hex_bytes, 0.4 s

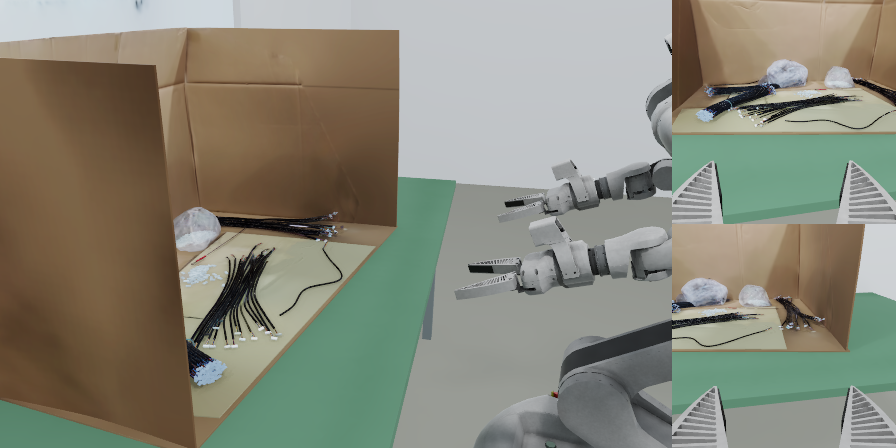R 464 554 1622, -87 36 35, 37 0 93, 119. L 265 542 1150, -87 34 37, 39 -1 92, 119. Base. Camera 718, 0 34 94, 100 0 0

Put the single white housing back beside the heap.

80080080080080080002E8008008008008008000298E185B824
